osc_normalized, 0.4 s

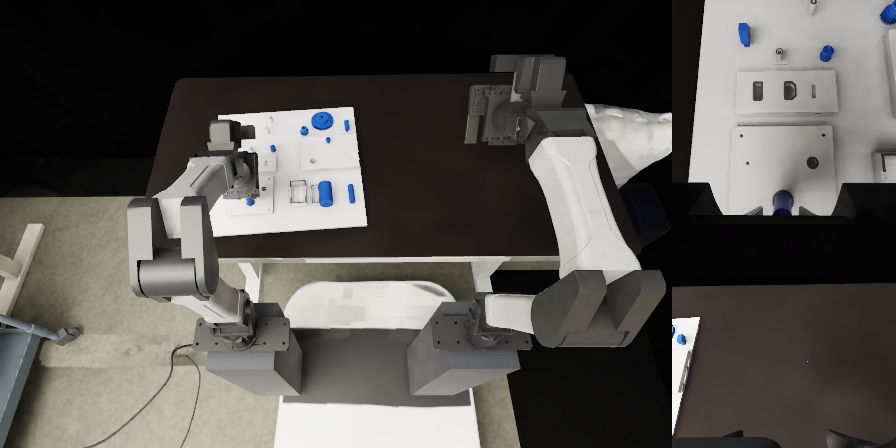R 335 -250 237, 77 1 -64, 0 -100 -1, 73. L 314 263 51, 50 4 -86, 5 -100 -1, 31. Camera -192 38 848, 47 1 -88, 0 -100 -2

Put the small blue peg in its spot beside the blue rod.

[0.000, 0.000, 0.000, 0.000, 0.000, 0.000, -0.96, 0.058, -0.066, 0.160, -0.010, 0.005, -0.035, 0.16]
